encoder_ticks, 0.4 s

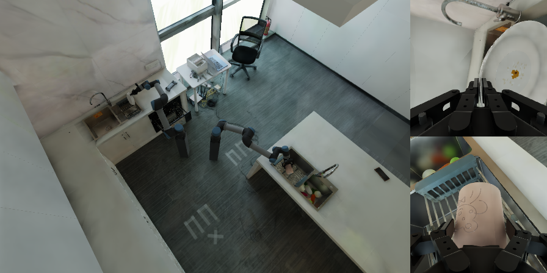R joints -295 -21 27 -133 -110 45, -384 -1183 467, -55 -37 -75, -31 92 -23, 75. L joints -145 -42 52 -72 -14 -40, 413 991 601, -65 73 -22, 29 -3 -96, 5. Camera -1284 -242 2874, 45 5 -89, 11 -99 0
-1311,1807,2350,540,801,2556,75,396,1565,2636,1233,1884,1596,5

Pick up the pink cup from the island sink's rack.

-1308,1777,2363,553,798,2558,35,396,1555,2612,1260,1884,1598,0
